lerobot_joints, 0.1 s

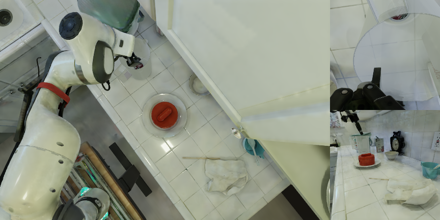R joints 21 16 17 -101 -25 128 60, 588 370 221, 34 -6 -94, 17 99 0, 68. Camera 485 52 1015, 7 8 -99, 77 -63 0
{"j1.pos": 20.8, "j2.pos": 15.6, "j3.pos": 17.1, "j4.pos": -101.2, "j5.pos": -25.5, "j6.pos": 128.2, "j7.pos": 60.1, "grip.pos": 77}

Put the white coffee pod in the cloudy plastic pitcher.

{"j1.pos": 20.9, "j2.pos": 10.7, "j3.pos": 18.3, "j4.pos": -103.3, "j5.pos": -23.5, "j6.pos": 125.2, "j7.pos": 59.8, "grip.pos": 100}
